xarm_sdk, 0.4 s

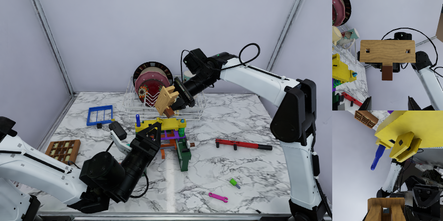R 292 9 272, -36 83 -42, -75 -53 -40, 34. L 169 34 280, 89 -43 17, -30 -24 92, 43. Camera -186 11 652, 77 -1 -64, 0 -100 2
right.set_servo_cartesian([291.8, 9.0, 272.1, -136.7, 54.4, -17.6])
right.set_gripper_position(309)
left.set_servo_cartesian([169.3, 33.9, 279.6, 79.3, -20.2, 67.8])
left.set_gripper_position(395)

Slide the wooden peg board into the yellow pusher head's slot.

right.set_servo_cartesian([288.3, 15.5, 273.8, -135.6, 55.7, -15.7])
right.set_gripper_position(0)
left.set_servo_cartesian([169.4, 33.9, 279.9, 79.3, -20.2, 67.9])
left.set_gripper_position(400)
